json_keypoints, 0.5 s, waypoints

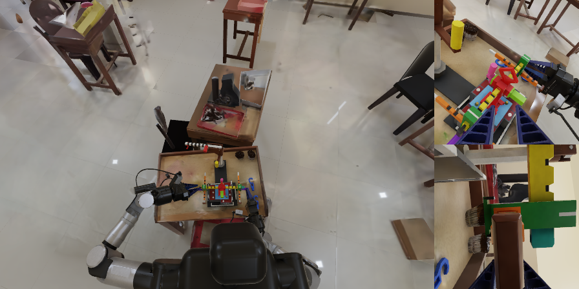R 421 -155 116, 97 23 0, 1 -2 100, 24. L 400 130 283, 35 -86 -38, -80 -48 36, 22. Camera 51 19 1338, 50 -1 -87, -4 -100 -2
{"right": {"points": [304.4, -182.5, 116.0, 421.0, -154.5, 93.6, 421.4, -155.6, 137.5]}, "left": {"points": [358.1, 233.0, 328.5, 382.6, 119.9, 290.3, 416.6, 140.4, 275.2]}}

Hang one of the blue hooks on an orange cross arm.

{"right": {"points": [279.7, -188.1, 116.3, 396.3, -160.2, 93.7, 396.7, -161.2, 137.9]}, "left": {"points": [358.0, 233.2, 328.5, 382.5, 120.1, 290.3, 416.5, 140.6, 275.1]}}
